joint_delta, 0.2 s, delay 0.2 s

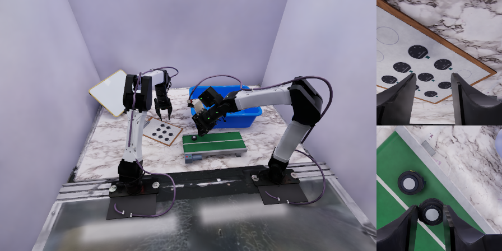R joints 53 89 60 -24 0 2, 227 -4 95, 36 47 -81, 78 -63 -2, 29. L joints -16 129 111 -70 1 -24, 393 179 55, 1 -2 -100, 14 -99 2, 39. Camera -386 112 710, 73 -6 -68, -8 -100 0

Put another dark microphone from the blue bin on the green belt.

R496522479521510501486 L521503472509489498501
